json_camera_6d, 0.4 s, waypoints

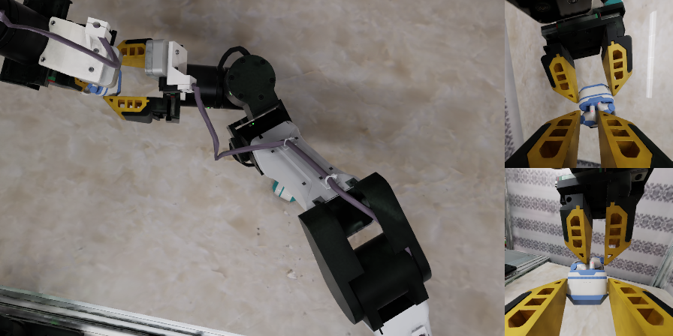R -181 -114 628, -99 -4 -16, 4 -100 6, 44. L -206 -128 601, 35 12 93, -24 97 -3, 16. Camera 769, 0 -23 -97
{"right": {"position": [-0.181, -0.114, 0.628], "rotation": [0.162, -0.051, -0.985, 0.035, -0.998, 0.057], "gripper": 0.044}, "left": {"position": [-0.206, -0.128, 0.601], "rotation": [0.903, 0.215, -0.372, -0.243, 0.970, -0.028], "gripper": 0.016}}

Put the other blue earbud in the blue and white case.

{"right": {"position": [-0.180, -0.114, 0.628], "rotation": [0.162, -0.051, -0.985, 0.037, -0.998, 0.058], "gripper": 0.000}, "left": {"position": [-0.207, -0.128, 0.598], "rotation": [0.904, 0.214, -0.371, -0.243, 0.970, -0.032], "gripper": 0.013}}
